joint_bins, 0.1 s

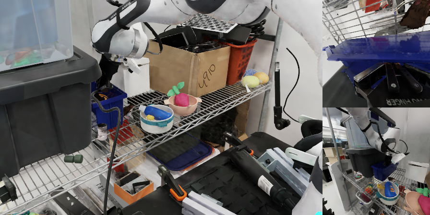R joints -7 66 17 -63 7 145 -91, 831 107 98, 28 33 -90, -96 17 -24, 3. Camera -100 467 555, 72 -51 -47, -58 -81 0

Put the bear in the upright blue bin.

128 128 127 128 128 128 129 0
